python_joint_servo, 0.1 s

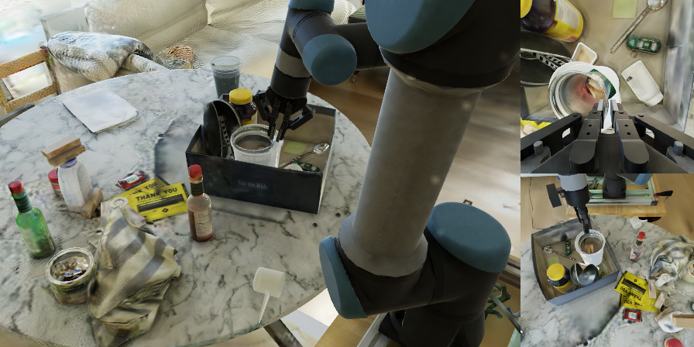R joints -220 -96 128 -128 -80 29, 429 -125 167, 19 7 -98, -91 -36 -20, 9. Camera -57 548 715, 49 -61 -62, -79 -62 0
arm.servo_j([-3.831, -1.675, 2.242, -2.239, -1.395, 0.510])
arm.gripper.move(0.009)

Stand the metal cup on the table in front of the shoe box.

arm.servo_j([-3.824, -1.659, 2.249, -2.262, -1.396, 0.516])
